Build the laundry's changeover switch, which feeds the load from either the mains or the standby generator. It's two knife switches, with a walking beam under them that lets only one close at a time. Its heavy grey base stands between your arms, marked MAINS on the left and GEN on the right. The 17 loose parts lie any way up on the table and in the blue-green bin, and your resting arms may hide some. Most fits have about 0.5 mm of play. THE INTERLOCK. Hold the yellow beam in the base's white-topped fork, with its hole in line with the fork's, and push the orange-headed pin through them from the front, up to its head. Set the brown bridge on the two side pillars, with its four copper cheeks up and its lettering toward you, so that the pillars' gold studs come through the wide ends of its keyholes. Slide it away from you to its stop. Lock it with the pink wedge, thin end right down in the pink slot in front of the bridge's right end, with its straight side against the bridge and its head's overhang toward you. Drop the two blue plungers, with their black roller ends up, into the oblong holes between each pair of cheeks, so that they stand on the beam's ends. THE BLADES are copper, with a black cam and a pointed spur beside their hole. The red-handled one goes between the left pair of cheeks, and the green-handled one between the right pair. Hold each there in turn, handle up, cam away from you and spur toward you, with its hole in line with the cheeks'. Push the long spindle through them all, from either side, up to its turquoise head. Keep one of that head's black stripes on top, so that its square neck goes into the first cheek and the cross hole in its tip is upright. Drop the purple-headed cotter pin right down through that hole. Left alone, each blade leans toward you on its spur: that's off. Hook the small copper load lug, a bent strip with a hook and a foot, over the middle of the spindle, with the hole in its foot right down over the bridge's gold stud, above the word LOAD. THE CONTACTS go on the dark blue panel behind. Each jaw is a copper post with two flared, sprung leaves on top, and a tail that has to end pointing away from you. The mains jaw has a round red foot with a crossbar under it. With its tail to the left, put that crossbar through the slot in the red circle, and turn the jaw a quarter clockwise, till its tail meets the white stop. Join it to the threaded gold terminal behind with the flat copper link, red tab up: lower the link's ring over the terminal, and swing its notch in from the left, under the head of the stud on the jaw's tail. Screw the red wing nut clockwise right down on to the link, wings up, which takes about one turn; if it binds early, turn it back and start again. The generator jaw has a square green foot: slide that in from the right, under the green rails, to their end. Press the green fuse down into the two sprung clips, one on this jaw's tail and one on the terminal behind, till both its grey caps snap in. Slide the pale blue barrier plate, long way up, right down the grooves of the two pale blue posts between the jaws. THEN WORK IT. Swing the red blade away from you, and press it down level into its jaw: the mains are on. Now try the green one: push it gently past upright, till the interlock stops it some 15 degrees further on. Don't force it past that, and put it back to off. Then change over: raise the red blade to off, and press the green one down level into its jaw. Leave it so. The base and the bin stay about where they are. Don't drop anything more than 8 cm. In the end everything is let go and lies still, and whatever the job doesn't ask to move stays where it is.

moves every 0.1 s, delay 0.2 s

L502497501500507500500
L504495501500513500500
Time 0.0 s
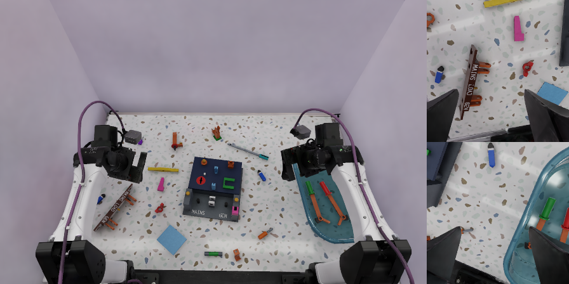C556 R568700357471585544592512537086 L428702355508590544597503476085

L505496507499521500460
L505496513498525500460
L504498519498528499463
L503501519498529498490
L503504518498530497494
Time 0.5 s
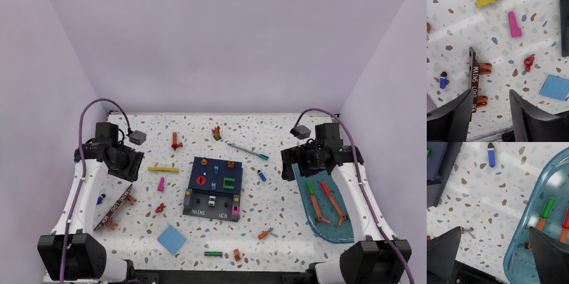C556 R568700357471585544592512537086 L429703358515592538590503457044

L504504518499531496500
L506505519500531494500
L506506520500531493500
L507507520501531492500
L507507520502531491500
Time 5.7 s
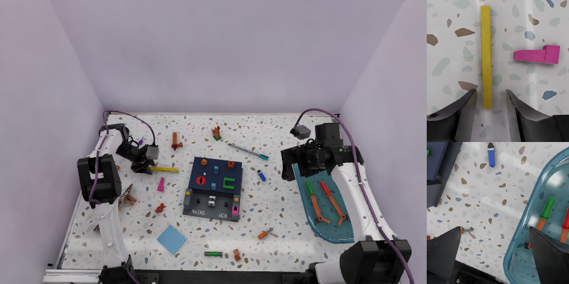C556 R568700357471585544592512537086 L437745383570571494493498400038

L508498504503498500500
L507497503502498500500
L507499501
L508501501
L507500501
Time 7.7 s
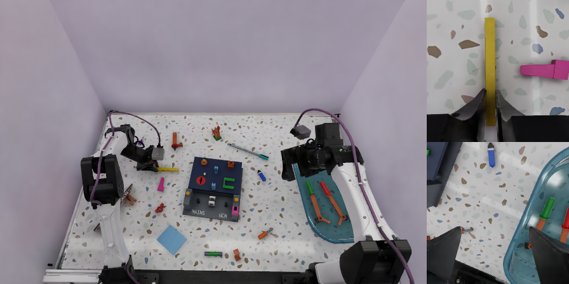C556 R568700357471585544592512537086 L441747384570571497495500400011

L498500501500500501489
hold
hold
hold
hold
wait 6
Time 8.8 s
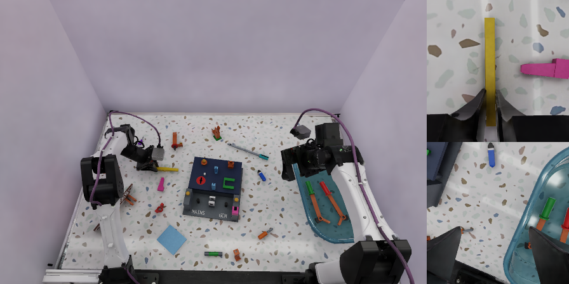C556 R568700357471585544592512537086 L441747384569572497495501400012

hold
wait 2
R499499497500498498500 L502497499
R497497494500496497500 L502493499
R492496488499491494460 L501486499501500499490
R485495483499485491460 L501480499
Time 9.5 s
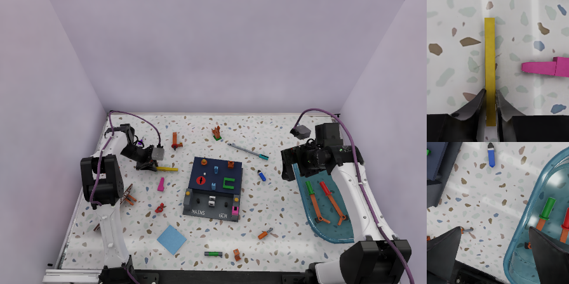C556 R568700357472585544592512537086 L441746384569573497495501400012

R477495480499479488466 L504473498
R474495480499476487493 L508465499
R476497481500475486500 L518458497
R479501483500476487500 L528454493502499500490
R487502489500482489500 L528461493
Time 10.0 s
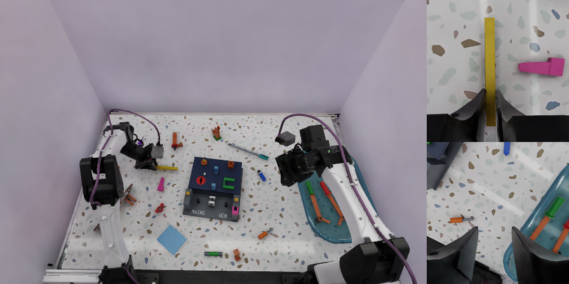C556 R559702350472590534583504556042 L441741384569573497495500400012

R490504490500484490500 L531463489500500500490
R491508490500484491500 L530468485
R488511488499483490500 L533469482497499499490
R491511489498486492500 L525475485
R492512488498486492500 L527473482
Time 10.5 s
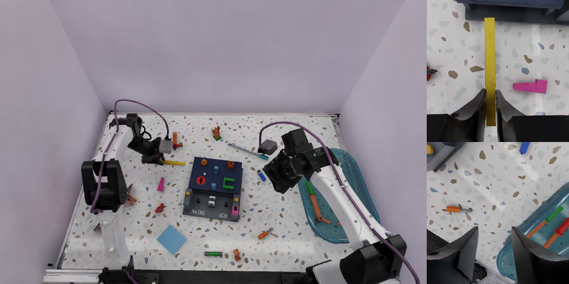C556 R554703346475593529569496572042 L453729382568573497493502400012

R494514488497486491500 L527473481499499499490
R491517485497484490500 L531471478
R493514487497486492500 L526475483
R494514487497486491500 L529478482501500499490
R494514487498485491500 L531483480501500498490
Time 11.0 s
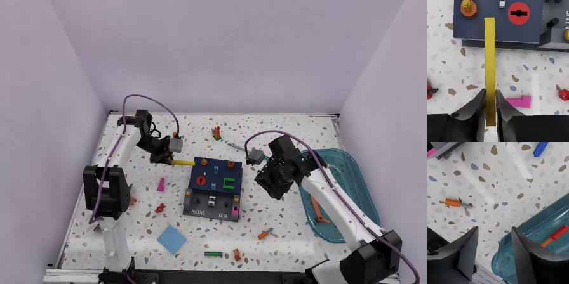C556 R549707342479595523556492582042 L464719377568574496492502400012

R492516484497483490500 L536485477
R494514486497486492500 L529486485503500498490
R496512488498486492500 L530489485504500497490
R497512487498486491500 L529495483504499497490
R495514484498483490500 L533501477502499497490
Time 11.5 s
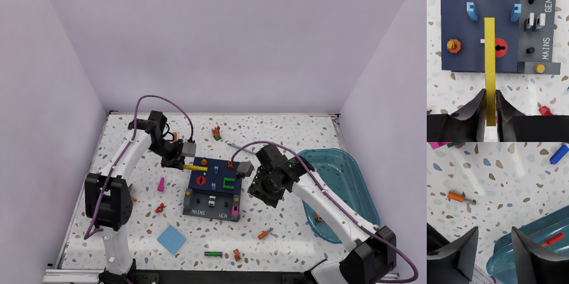C556 R546711338482597519543490590042 L475714369568573494489501401012

R496512487498486492500 L529499483503500497490
R497512488498486491500 L530499483504500496490
R498512488498486491500 L527501482504500495490
R496514485498483490500 L529505475504500495490
R498512487498486491500 L525501482504500495490
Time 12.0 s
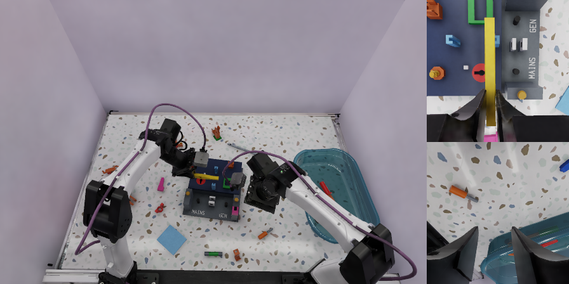C556 R544714334487598515527489596042 L484716359568573492488500401012

R498512486499484490500 L525506482505501495490
R498513484499481489500 L522512483505501495490
R498513485499482490500 L516514485504501496490
R498514483499480489500 L513518492503501497490
R499514484499479488500 L509521503504500497490
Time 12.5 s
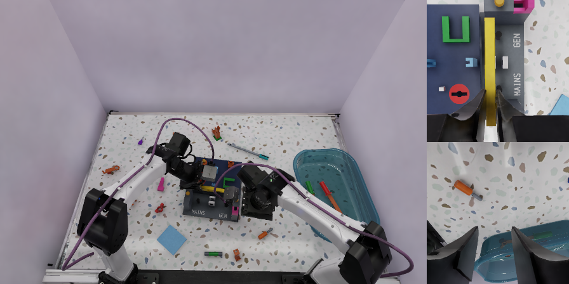C556 R541719327493599512507489599042 L492722347569572488485498401012

R498516481499475486500 L505526504502499497490
R498516480499473486500 L502531502500499499490
R499516480500473485500 L502524502
R501515481501473485500 L503518503
R500515483501472486500 L503511503
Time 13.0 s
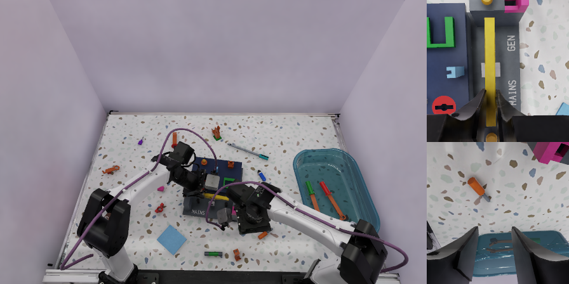C556 R539724320503599510479491597042 L493729346569571488484499401012

R499517485502472487500 L503509503
R499520490501478490500 L502509502
R500521494501484492500 L502509501
R500520498500490494500 L501509500
R500517499501492495500 L501506500
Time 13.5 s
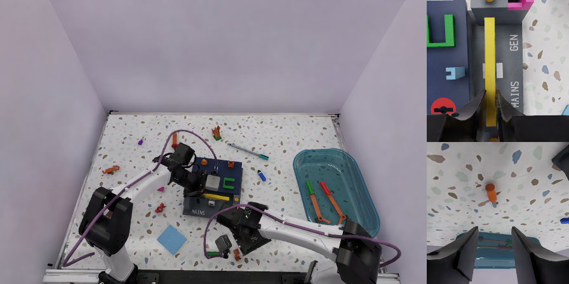C556 R539730313512599512452496587042 L494730347569571489485500401012

R500514499500494496500 L501502501
R502512499500495496500
R504511499500496496500
R505511499500497495500
R506511499499497495500
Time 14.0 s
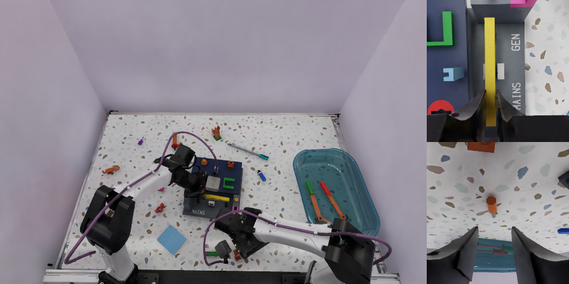C556 R538736313514598512448496585042 L494732347570571490485500401012

R505509499499497495500
R505506499500497496500
R504504499500497496500
R504502499500497497500
R504502499500497497500
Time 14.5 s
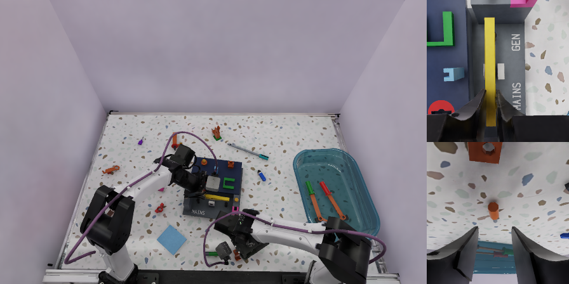C556 R539738313515598512448498585042 L494732347570571490485500401012

R504502499500497496500
R504501499500497496500
R504501499500497497500
R503500499500498497500
R503500499
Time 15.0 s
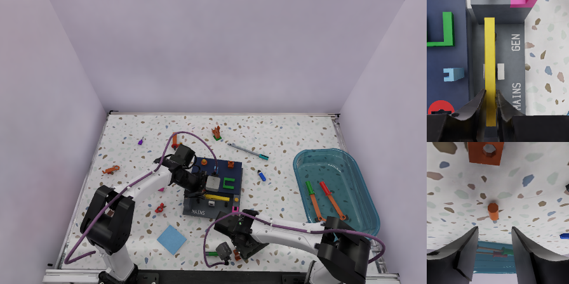C556 R539739313516598512447498585042 L494732347570571489485500401012

R502499499
R502499499
R502499499
hold
hold
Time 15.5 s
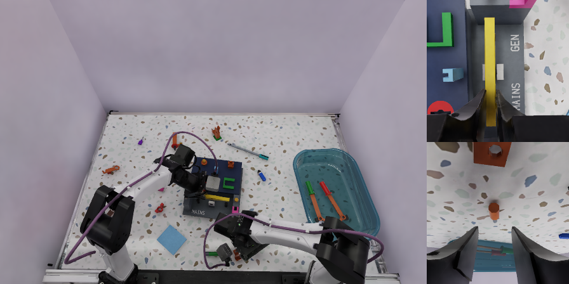C556 R539739313518598513446499584042 L494732347570571489485500401012

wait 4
L501500500
L502500499501499500490
L502500499
hold
hold
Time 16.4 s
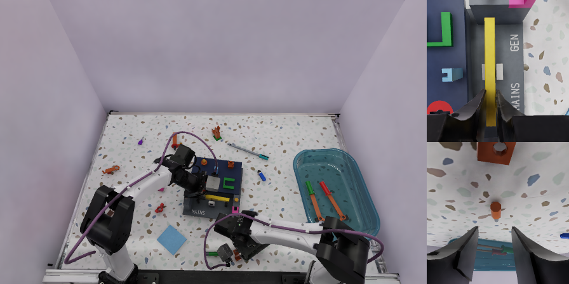C556 R540739313519597512446500584042 L494732346570571489485499401012

hold
L500501499
hold
L500500499
hold
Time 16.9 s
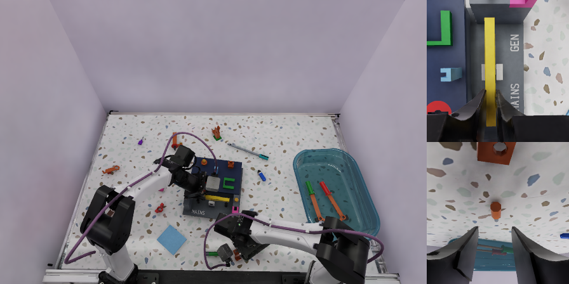C556 R540739313519597512446500584042 L494733346570571489486498401012

L501498501
L500500501
hold
L499502500
L499502500
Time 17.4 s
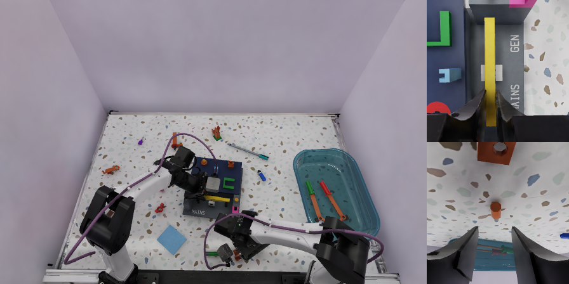C556 R540739313519597512446500584042 L494733346570570490486500401012

L499502500
L500502500
L499503500
L499504500
L499505500
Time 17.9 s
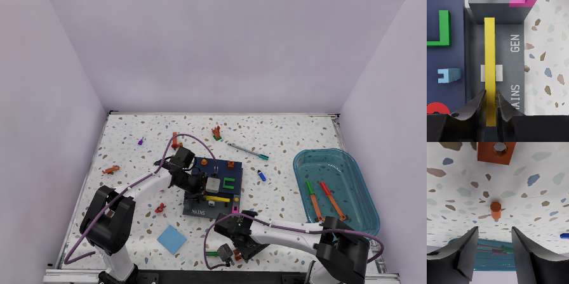C556 R540739313519597512446500584042 L494733346570570490486500401012

L500505500
L500506500
L500507500
L500508500
L499509500
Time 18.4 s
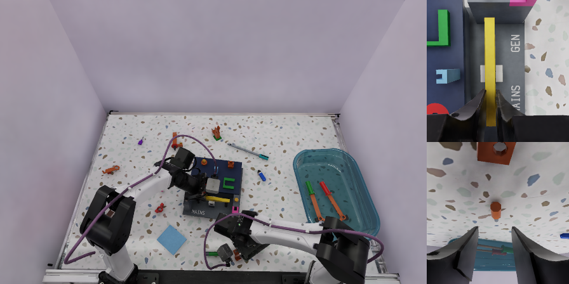C556 R540739313519597512446500584042 L494734346571570491486501401012

L499509500
L499510500
L499510500
L499510500
L499509500
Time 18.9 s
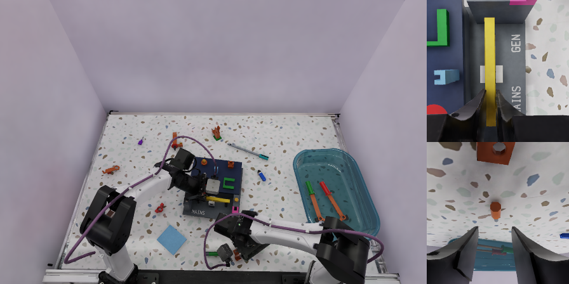C556 R540739313518598512446500584042 L494735346571570491486501401012

L499509500499500503490
L499508500499500503490
L499509500499500503490
L499508500
L499507500
L499504500
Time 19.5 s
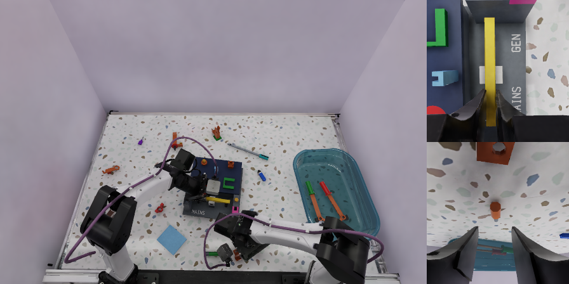C556 R540739313518598512446500584042 L494736346570571491486501401012

hold
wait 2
R501508501
R502514502
R504518502500500499500
R506519501
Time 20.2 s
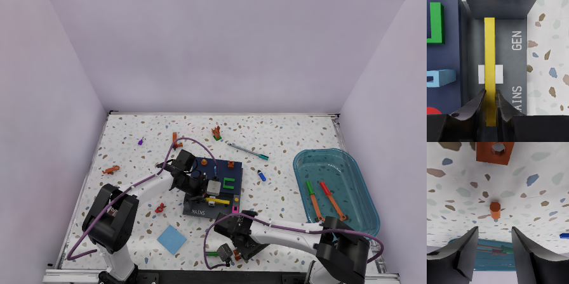C556 R539739313518598513446499584042 L494738346569572491486501401012

R509518500
R508517501
R509516501
R509516501
R509513501
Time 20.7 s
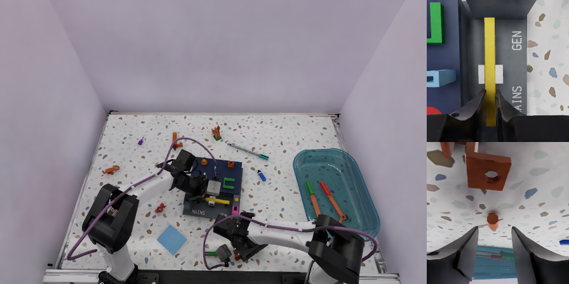C556 R539744313518598513446499584042 L494738346569572491486501401012

R509512501
R509511501
R510510500
R510509500
R509507500
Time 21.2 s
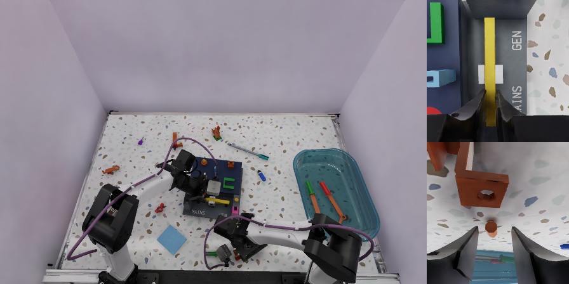C556 R539747314517598513446498584042 L494738346569572491486500401012

R510506499499499497500
R510506499499499497500
R510506499499499497500
R509505499
R505503500
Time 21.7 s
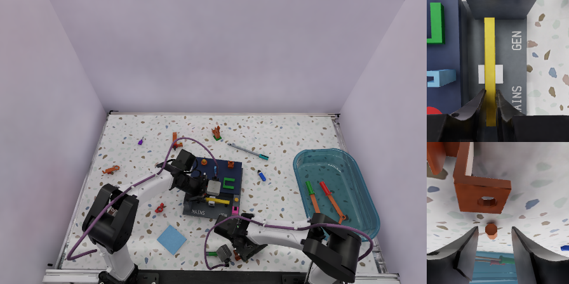C556 R540748314518598513445499584042 L494737346569572491486500401012

R502501501
hold
hold
hold
hold
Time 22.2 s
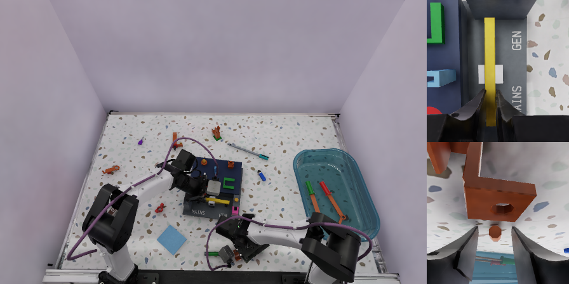C556 R541748314519597512445500583042 L494737346569572491486500401012

R500500499500501500460
R500500499500501500460
R500500499500501500472
R501500499500501500487
R501500499500501500487
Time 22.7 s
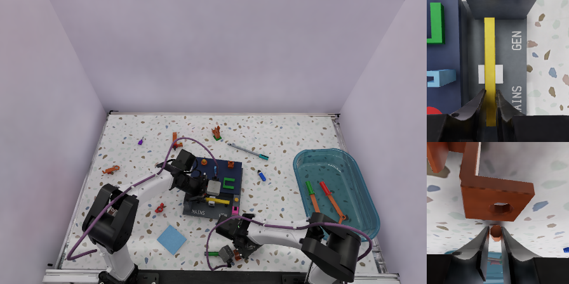C556 R541748314519597513445500583014 L494737346569572491486500401012

R500500499500500500487
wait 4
R501496499
R502492499
R502484499
R502476499
R495465503502497501490
R486457509503494502490
R474448514505488501490
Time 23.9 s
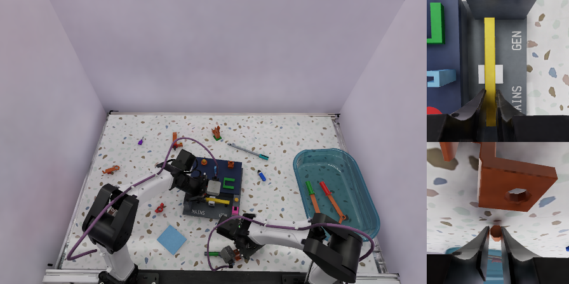C556 R543746313521597512445502583014 L494737346569572491486500401012

R469443516505483499490
R465436514505478497490
R465433512505475495490
R464436511506473494490
R463441509507472494490
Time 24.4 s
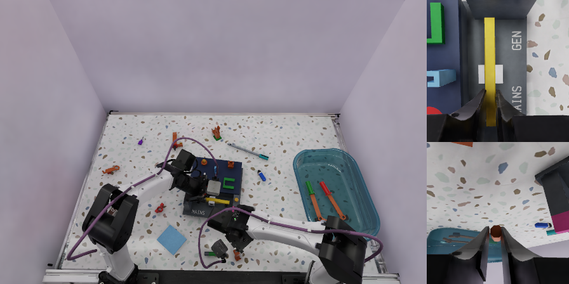C556 R530726319514597521433493574014 L494737346569572491486500401012

R461459508508472494490
R459473507508473495490
R466486506507478496490
R464498505507479496490
R459504505508480498490
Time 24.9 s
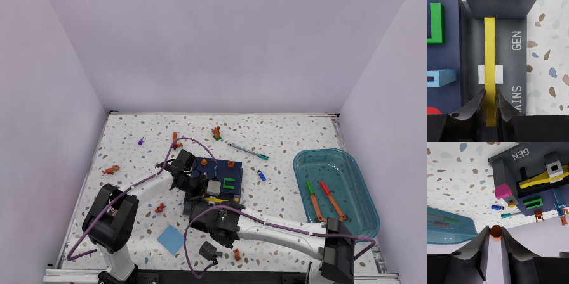C556 R515713322510594532414492551015 L494737346569572491486500401012

R456505505508480500490
R451510504508480502490
R450512503509480503490
R450513502509480503490
R459522502507483501490
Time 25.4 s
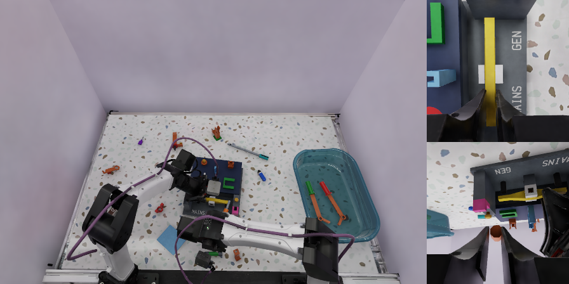C556 R505720322509592538405496532015 L494737346569572491486500401012

R469528502505486500490
R479527503504490499490
R485524504503493499490
R487518505503495500490
R490514505503496501490
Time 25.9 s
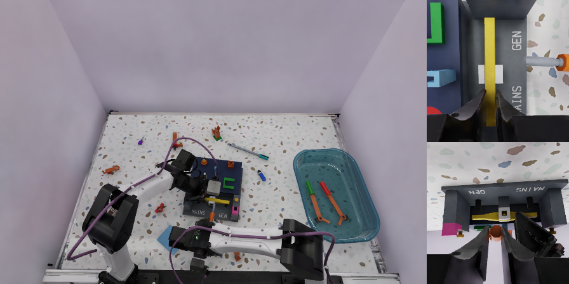C556 R497732322506591542402498519015 L494737346569572491486500401012

R493511506503496500490
R495509506502497500490
R495507506502498500490
R496507505
R497507505502498499490
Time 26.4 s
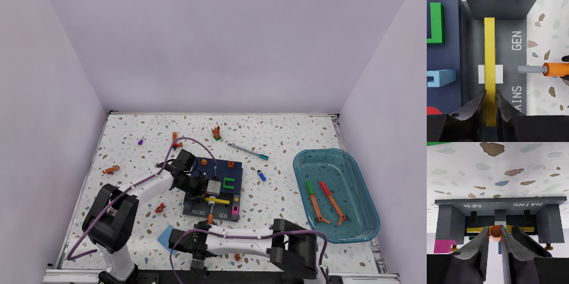C556 R496737322506590542401499516015 L494737346569572491486500401012

R499507505502498498490
R498506506
R498503506
R498501506
R497498505
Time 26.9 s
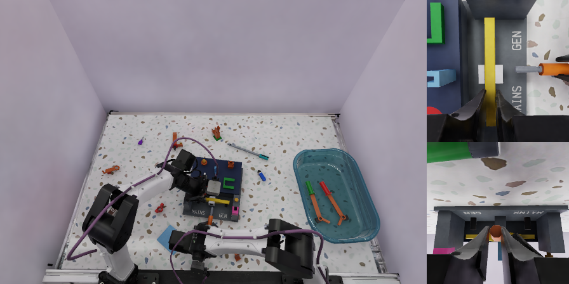C556 R496740323507591542401500516015 L494737346569572491486500401012

R497498505
R497498505
R497498504
R498498504
R498499503
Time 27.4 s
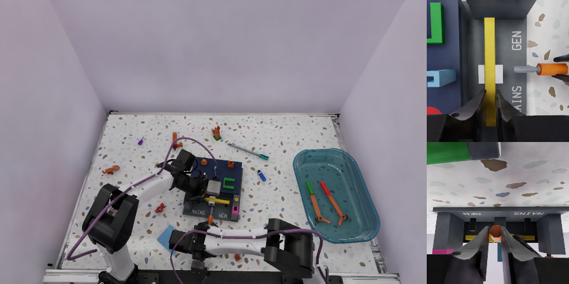C556 R496740323507590543401500515015 L494737346569572491486500401012

R499499502
hold
hold
hold
hold
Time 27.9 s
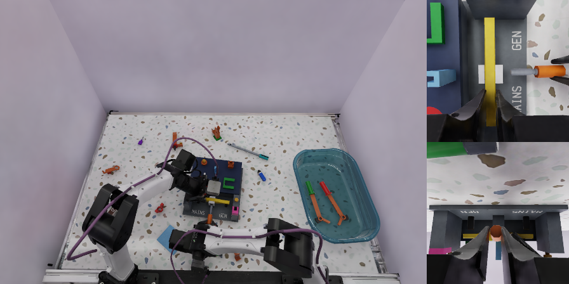C556 R496740324507590544401500515015 L494737346569572491486500401012

R499499501 L500501501
R499499502499501500490 L499502501
R499499504 L499502501
R499499505 L499502501
R497497505 L499502500
R496496504498500502490 L499502500
R495496502 L500502500
R494496501 L500502500
R494496500
